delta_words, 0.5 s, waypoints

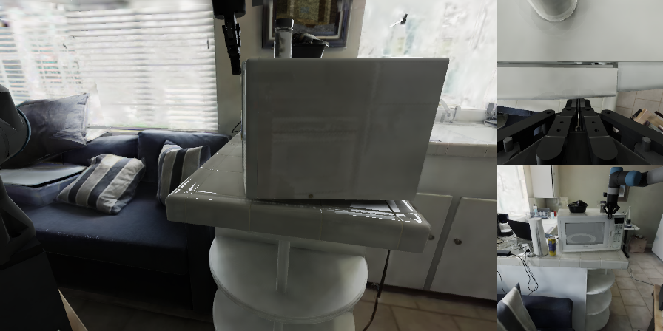R -31 -22 640, 12 99 -1, -4 0 -100, 1. Camera 277, 0 34 94, 100 -1 0

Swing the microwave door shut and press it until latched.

R left 41 up 33 away 1 tipaway 0 open 66
